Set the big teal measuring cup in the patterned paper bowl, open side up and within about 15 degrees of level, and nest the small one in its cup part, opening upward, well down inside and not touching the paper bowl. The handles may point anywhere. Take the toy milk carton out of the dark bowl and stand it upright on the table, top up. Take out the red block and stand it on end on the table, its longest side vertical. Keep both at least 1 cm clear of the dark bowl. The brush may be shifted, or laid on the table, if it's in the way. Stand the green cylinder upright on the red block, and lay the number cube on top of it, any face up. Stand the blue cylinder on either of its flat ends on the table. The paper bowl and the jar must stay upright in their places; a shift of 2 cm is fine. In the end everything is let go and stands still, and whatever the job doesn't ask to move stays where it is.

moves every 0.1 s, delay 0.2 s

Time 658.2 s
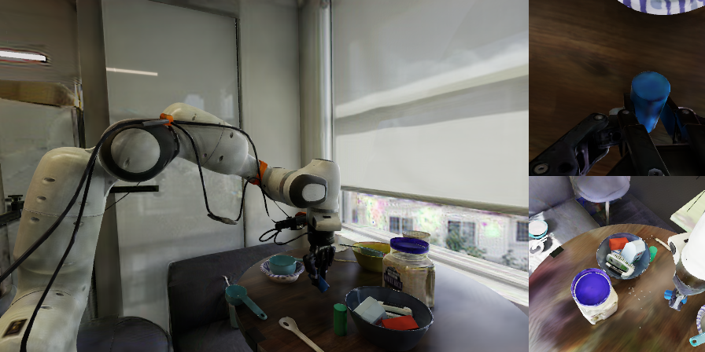C504 R537592432492599507571501570029e439496372

R459489495522507518490
R459488495523507517490
R459488494523507516490
R460487494524508516490
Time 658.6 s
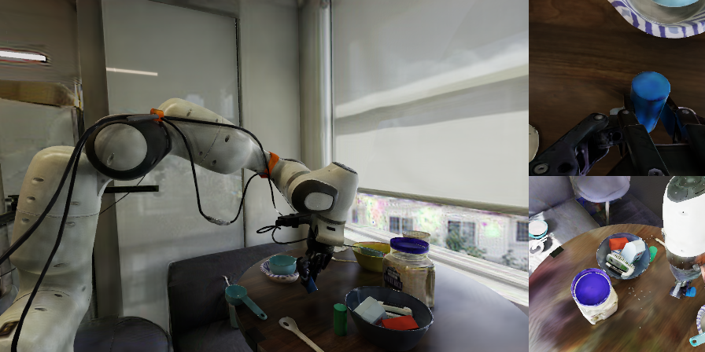C504 R529590430475593527577502564029e438495368

R460487493525508515490
R461487493525509514490
R462488493526509514490
R465493495524508512490
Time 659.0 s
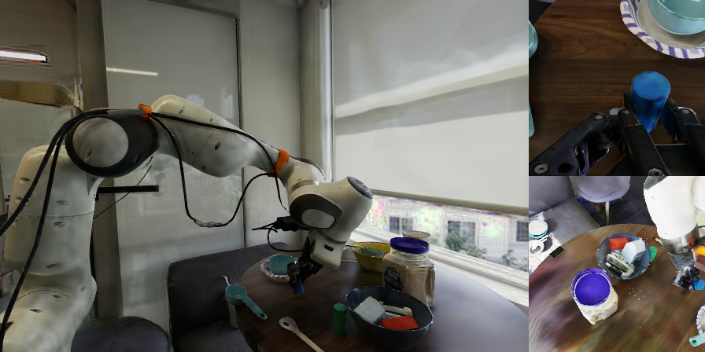C504 R519589428463578551583503556029e436494364

R470497496521507509490
R475500498517506507490
R481497500513505504490
R486497501510504502490
